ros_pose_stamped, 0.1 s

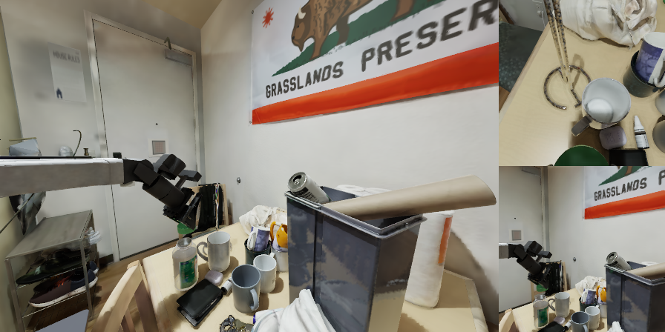R 471 157 209, 65 22 -73, 32 -95 0, 55. Camera 320 -370 474, 62 77 -12, 78 -63 0
pose: {position: {x: 0.4711, y: 0.1572, z: 0.2090}, orientation: {x: -0.917, y: -0.150, z: -0.366, w: 0.058}}
gripper: {position: 0.0552}

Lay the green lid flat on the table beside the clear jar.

pose: {position: {x: 0.4630, y: 0.1548, z: 0.2014}, orientation: {x: -0.924, y: -0.151, z: -0.346, w: 0.055}}
gripper: {position: 0.0148}
